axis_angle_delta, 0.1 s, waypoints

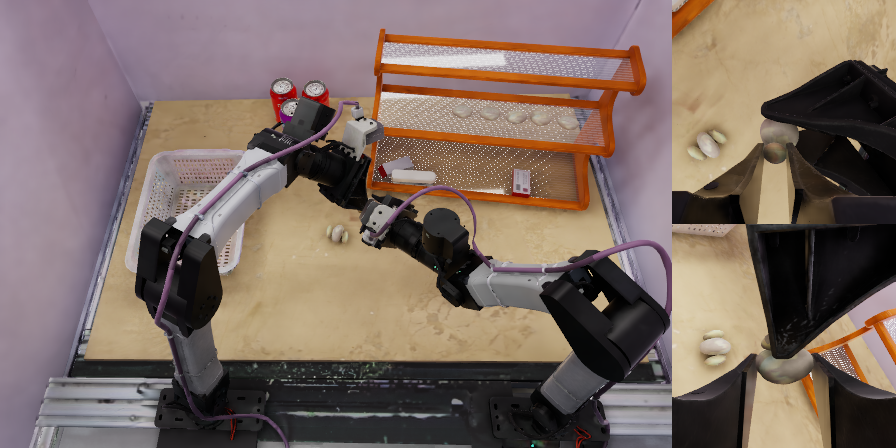R 349 14 159, 64 76 -12, 67 -47 57, 42. L 355 30 179, 18 -70 -69, -76 -55 36, 18. Camera -158 29 963, 51 5 -86, 3 -100 -4

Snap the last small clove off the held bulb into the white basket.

right position: 0.0 0.0 0.0; rotation: -0.06 -0.85 -0.52 0.2; gripper: 0.0
left position: -0.3 2.5 2.0; rotation: 0.61 0.22 0.76 0.6; gripper: 0.0
